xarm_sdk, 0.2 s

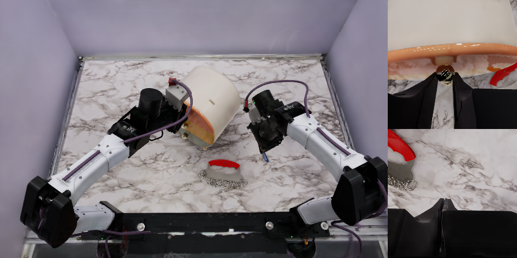R 236 -196 119, 22 11 -97, 45 -89 0, 3. L 316 70 209, 64 -62 -45, -69 -72 1, 22. Camera -164 38 965, 49 0 -87, -1 -100 0
right.set_servo_cartesian([236.1, -196.0, 118.8, 180.0, -14.3, 27.0])
right.set_gripper_position(29)
left.set_servo_cartesian([315.8, 69.9, 209.4, 178.4, -63.2, -42.1])
left.set_gripper_position(201)

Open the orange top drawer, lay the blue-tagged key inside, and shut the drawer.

right.set_servo_cartesian([248.7, -162.7, 150.4, 178.9, -19.2, 30.3])
right.set_gripper_position(0)
left.set_servo_cartesian([319.5, 68.5, 218.4, 179.9, -64.7, -43.1])
left.set_gripper_position(0)
